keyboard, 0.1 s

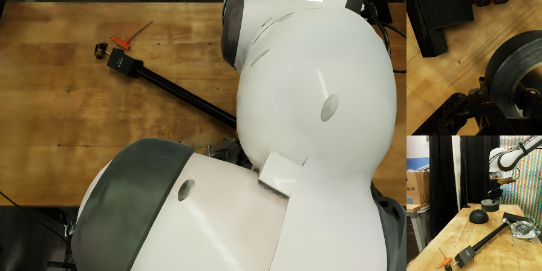R 193 663 445, 6 100 -3, -74 6 66, 29. Camera 817, 0 91 41, 100 0 0

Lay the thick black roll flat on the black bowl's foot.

> d13 f2 w14 i1 j1 x29
